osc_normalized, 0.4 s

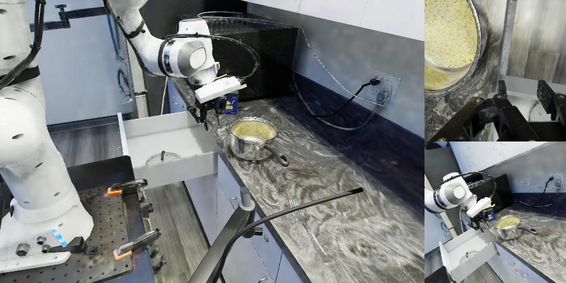R 486 205 121, 17 -1 -99, -98 -6 -17, 43. Camera 180 -556 582, 32 78 -54, 93 -38 0

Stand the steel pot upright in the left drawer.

[0.148, -0.230, 0.097, 0.004, -0.028, 0.116, 0.04]
